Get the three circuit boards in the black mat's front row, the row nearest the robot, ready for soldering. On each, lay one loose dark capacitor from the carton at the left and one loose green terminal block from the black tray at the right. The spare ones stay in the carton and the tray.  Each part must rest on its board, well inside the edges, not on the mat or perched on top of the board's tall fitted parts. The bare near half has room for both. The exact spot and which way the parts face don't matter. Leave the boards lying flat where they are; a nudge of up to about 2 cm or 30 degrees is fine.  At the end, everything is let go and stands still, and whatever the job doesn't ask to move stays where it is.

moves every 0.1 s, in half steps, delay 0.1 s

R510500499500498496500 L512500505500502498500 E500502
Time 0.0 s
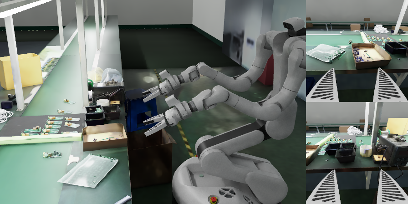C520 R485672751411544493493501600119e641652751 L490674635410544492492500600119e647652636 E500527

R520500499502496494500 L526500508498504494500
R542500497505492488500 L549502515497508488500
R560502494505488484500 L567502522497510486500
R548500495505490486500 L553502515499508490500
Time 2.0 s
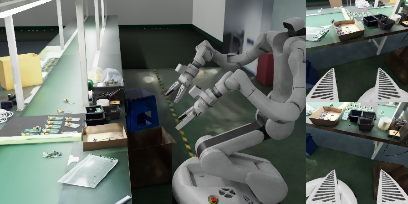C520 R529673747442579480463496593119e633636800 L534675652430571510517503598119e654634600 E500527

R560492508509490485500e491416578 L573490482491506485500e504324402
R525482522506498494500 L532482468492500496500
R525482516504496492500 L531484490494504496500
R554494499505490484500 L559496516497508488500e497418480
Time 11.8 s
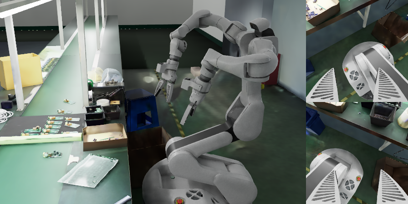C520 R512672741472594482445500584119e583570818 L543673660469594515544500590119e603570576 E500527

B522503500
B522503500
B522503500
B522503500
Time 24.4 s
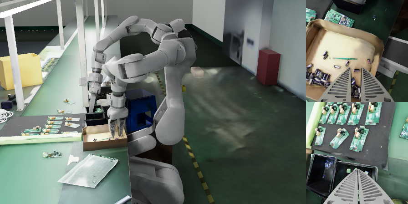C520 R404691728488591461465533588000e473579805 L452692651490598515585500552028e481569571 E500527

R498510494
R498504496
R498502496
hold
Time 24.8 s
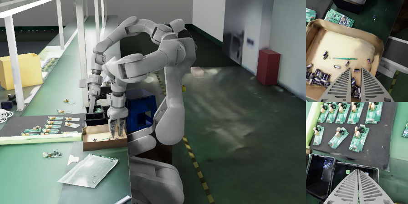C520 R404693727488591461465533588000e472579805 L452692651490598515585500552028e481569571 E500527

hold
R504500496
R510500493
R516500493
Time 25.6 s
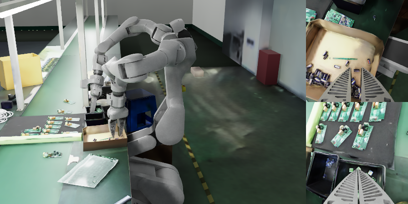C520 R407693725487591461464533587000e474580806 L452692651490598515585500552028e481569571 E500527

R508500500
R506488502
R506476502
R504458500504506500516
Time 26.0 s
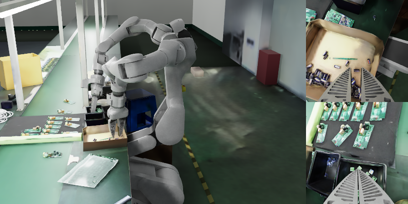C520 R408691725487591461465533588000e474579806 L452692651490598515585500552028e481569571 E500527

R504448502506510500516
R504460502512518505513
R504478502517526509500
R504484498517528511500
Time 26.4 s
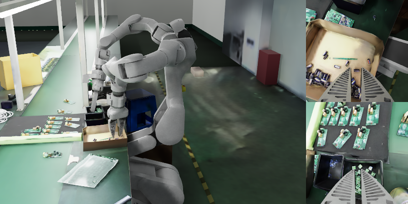C520 R409684726482593469473526593015e477576807 L452692651490598515585500552028e481569571 E500527

R504484498517528509500
R506486500517528509500
R508488500519528509500
R510490499520528507500e452456463
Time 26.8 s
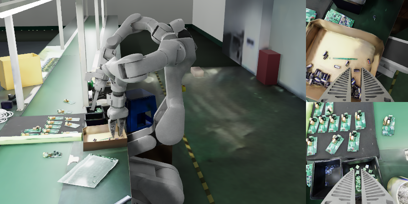C520 R409681727470594487492511599015e475574806 L452692651490598515585500552028e481569571 E500527

R512494499520528507500e437446448
R504486502521528511500
R508488502519528509500
R516496501518526507500e428432400
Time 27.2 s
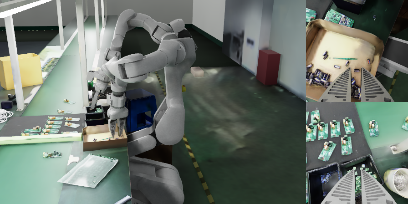C520 R410679727463593506513499599015e464566796 L452692651490598515585500552028e481569571 E500527

R510492505520524507500e433430386
R500488500516514507500
R498492500510508507500
R504498506506506502500
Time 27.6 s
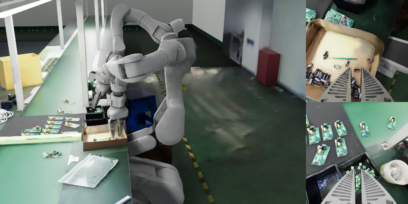C520 R411678726461590521527490596015e453557779 L452692651490598515585500552028e481569571 E500527

R506502504
R506502504
R506500504
R506500504
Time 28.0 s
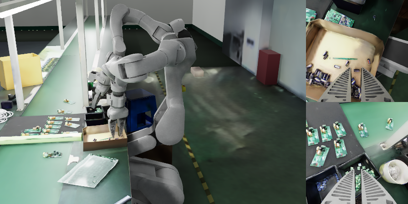C520 R411678727460589523529489595015e452557777 L452692651490598515585500552028e481569571 E500527

R506500504
R504500502
hold
hold
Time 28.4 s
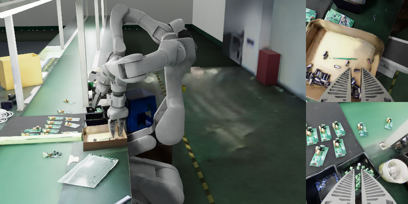C520 R412678727461589523529488595015e452556777 L452692651490598515585500552028e481569571 E500527

R502500504500496502500
R504498506498494504500
R502492506495486514500
R501490510493480520500e520458507
R503492510491476523500e518450495
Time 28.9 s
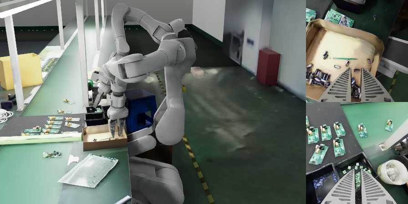C520 R414678730455587520524491597015e453554778 L452692651490598515585500552028e481569571 E500527

R494488506490472527500
R486510505495480518500
R476528505498490508500
R482524503498496504500e485506477
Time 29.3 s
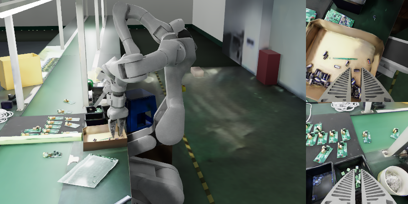C520 R412679732442581509511497599015e455549777 L452692650490598515585500552028e481569571 E500527

R484524499e485508479
R482526499
R482528503
R488524503
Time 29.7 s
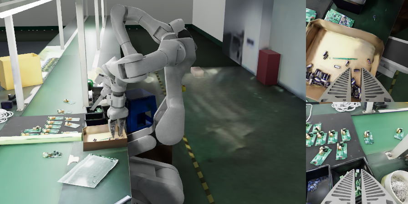C520 R408684732440580507510499600015e452551774 L452692650490598515585500552028e481569571 E500527

R492520502
R496514500
R496512500
R494514500
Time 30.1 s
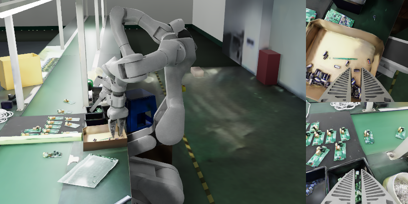C520 R406687733440580507510498599015e451554774 L452692650490598515585500552028e481569571 E500527

R494514500
R494514500
R496514500
R498510498
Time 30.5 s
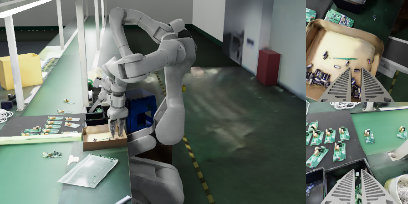C520 R404689733440580507510498599015e451555774 L452692650490598515585500552028e481569571 E500527

R500504498
hold
hold
hold
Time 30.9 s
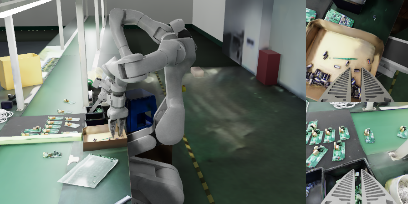C520 R404689733440580507510498599015e450556774 L452692650490598515585500552028e481569571 E500527

R500506498498498500500 L502502498
R500508498496498502500 L506506498500500502500
R496510498 L504508500
R494512496 L502508500
R492510498 L500510500
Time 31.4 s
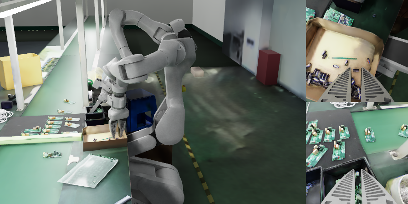C520 R404691734440580506510500600015e450557774 L452693650490598515585501552028e481570571 E500527

R494506496 L500510502e490492507
R496502496 L500508502e490490507
R498502496e503506512 L488498503
R498502494e503508514 L492502502
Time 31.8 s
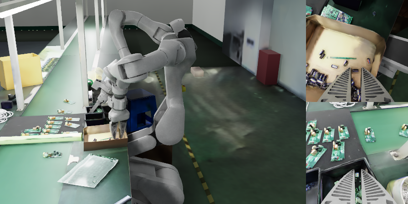C520 R403692733440579506509500600015e450558774 L453695651490598515585500552028e480569572 E500527

R500504500 L496504502
R498504498
R496504498 L500502500
R498502498500498500495 L500502500500498500495
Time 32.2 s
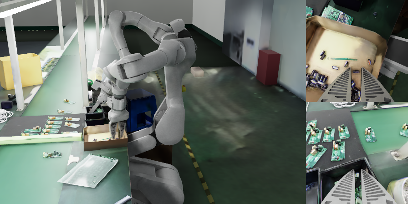C520 R403692734440580506509500600015e450559775 L452695651490598515585501552028e479569572 E500527

R500502496500498500495 L500502500500498500495e496492504
R500500498500500500495 L500500500500500500493e496492504
L500498500500500500493
L504500498498500500493
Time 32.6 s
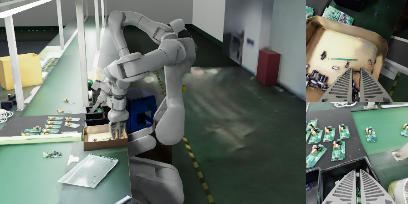C520 R403693733440580505509500600009e450559775 L452695651489598515585501553020e479569572 E500527

L502498498498500500494
L500498500500502500495
hold
hold
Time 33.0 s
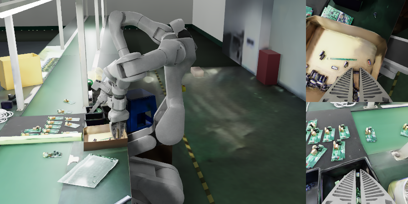C520 R403693733440580506509500600009e450559776 L452696651490598515585501553016e479568573 E500527

R500484500500500500495 L500482496500500500507
R500468500500500500495 L500468498
R496436500500500500495 L498438500
R496414502500500500507 L496414500
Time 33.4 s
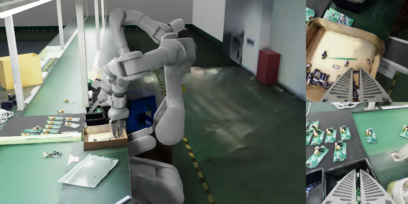C520 R403689733440580505508500600009e452556777 L453691651490598515585500553016e480566572 E500527

R494420502 L492424498
R494440504 L492446498
R496468504 L496472498
R498486504 L496490498e502484504
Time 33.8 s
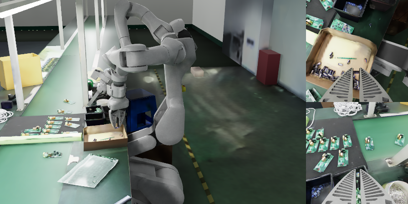C520 R403676733440580505508500600009e459545781 L452679651490598515585501553016e484559572 E500527

R502498504 Le500488504
R502500504 L496494504
R502500504 L498498504
R502500504
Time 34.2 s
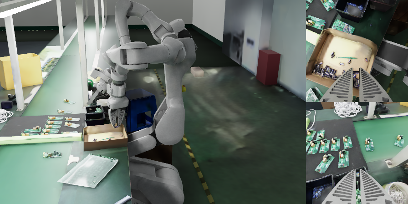C520 R403675733440580505508500600009e460544781 L452678650490598515585501553016e484557572 E500527

hold
hold
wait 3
L486500503
L473500508
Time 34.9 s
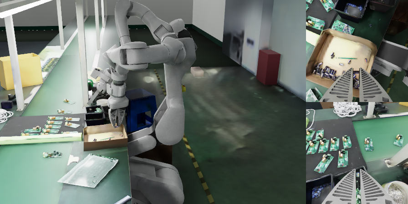C520 R403675733440580505508500600009e460544781 L452678651490598515585501552016e483557573 E500527

L447498513498498500500
L433498518
L435500518500496500500
L437502516
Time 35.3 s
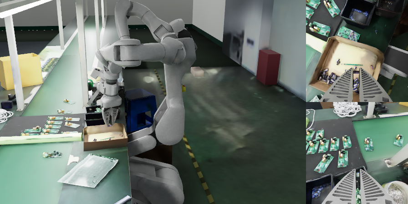C520 R403675733440580505508500600009e460544781 L442677654490598515585501553016e477555578 E500527

L431500518e463480544
L429500518e461478550
L447494513498498502500
L449496513
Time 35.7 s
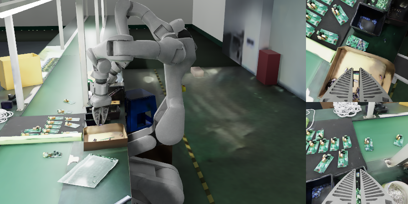C520 R403675733440580505508500600009e460544781 L429678657490598514584501554016e470552585 E500527

L437496518500496500500
L429500518
L457502507
L457502509e480484541
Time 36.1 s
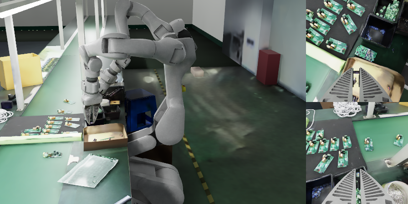C520 R403675733440580505508500600009e460544781 L417677661489598515583501556016e465551593 E500527

L441500513498498498500e475482555
L421492521
L449496515
L457506511500498500500
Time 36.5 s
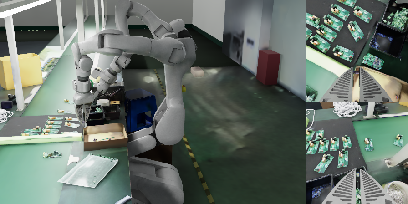C520 R403675733440580505508500600009e460544781 L406677664489598514583501556016e460550602 E500527

L445512513498496500500
L441514514e474502563
L465538510e479512549
L473556508
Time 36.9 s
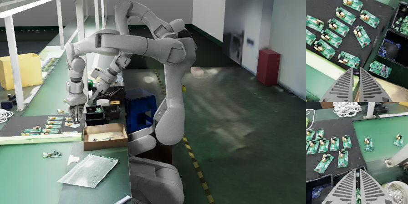C520 R403675733440580505508500600009e460544781 L396680666489599513582501558016e456552610 E500527

L490552505
L498544502
L500540498
L500534498
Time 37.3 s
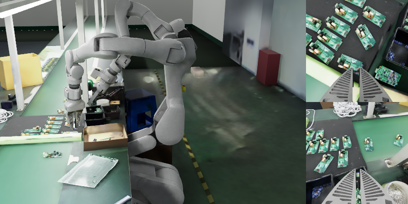C520 R403675733440580505508500600009e460544781 L394689667489598513582502558016e453556614 E500527

L498524498
L498514498
L498510496
L498506496500498500514
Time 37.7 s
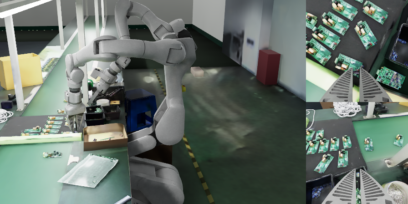C520 R403675733440580505508500600009e460544781 L394693667489599513582501558016e452559614 E500527

L498504496500498500511
L496502498500498500506
L498500498
hold
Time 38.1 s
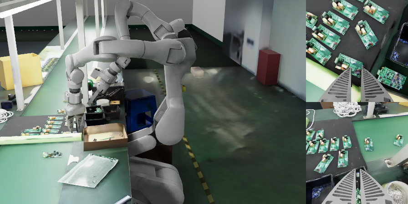C520 R403675733440580505508500600009e460544781 L394694667489599513582501558026e452559614 E500527

hold
hold
hold
R497500490500496500500 L500486498
R493500478500492500500 L500472498
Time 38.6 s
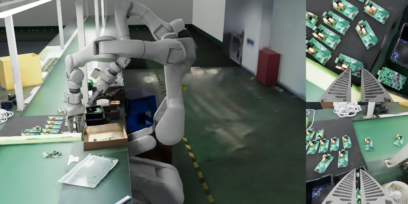C520 R403675733440580505508500600009e460544781 L394694667489598513581501558026e452559614 E500527

R489500455500482500500 L500448498
R486500437500474500500 L502428500
R487498445500478500500 L500438500
R487498445500476502500e498506502 L525454485500506500500
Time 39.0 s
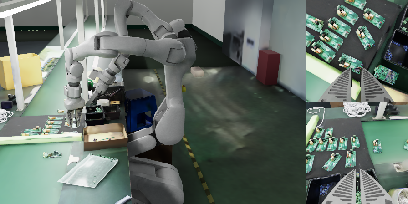C520 R401675725440580498497500600009e459543779 L394684667489598513581501559026e454554612 E500527

R484498433498472502500e496508504 L550464473500512500500
R489504443500476498500 L550468467500512500500
R489504443500476498500 L550482463498512500500e533468458
R488502439500474500500 L559494459498514500500e535474456
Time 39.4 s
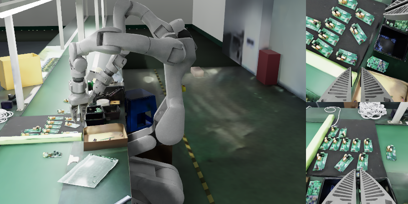C520 R398675713441580488480500598009e458544778 L403678663491599514585500553026e459548605 E500527

R486500437500474502500e492512498 L558492465500516502500
R494502462500484500500e496516508 L533492480502508502500
R496506468500486498500 L535494480502508500500
R491504451500478500500 L550498471500512502500
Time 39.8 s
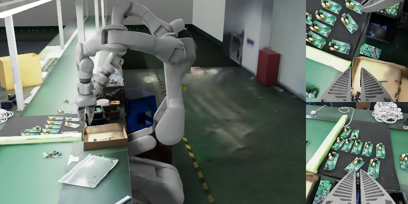C520 R395674703443579480467500594009e457545776 L413678656492599515589500546026e465545596 E500527

R488504437500474500500 L562498466500514500500
R494504462500484500500 L533496480502508502500
R494504462500482500500e492516502 L535494480502508502500
R493504447500476500500e490518497 L550498471500512502500
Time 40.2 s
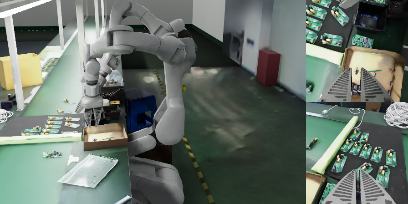C520 R393674693445579472454500589009e455545774 L423678651493599515592500539026e472545588 E500527

R489506443500476498500 L562498466500514500500
R496506466502484498500 L535496478500510500500
R494506462502482500500 L527504484500508500500
R492504437500474500500 L537518478500510500500
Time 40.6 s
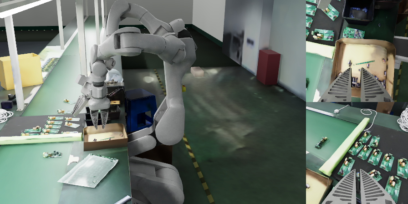C520 R390674684450579465443500582009e453547771 L432678646494599516595500531026e478546581 E500527

R491504443500476500500 L537516482500508500500
R493516455502476500500e483522483 L518532499
R493526453502474500500 L504554506
R498546470502486498500 L504552506
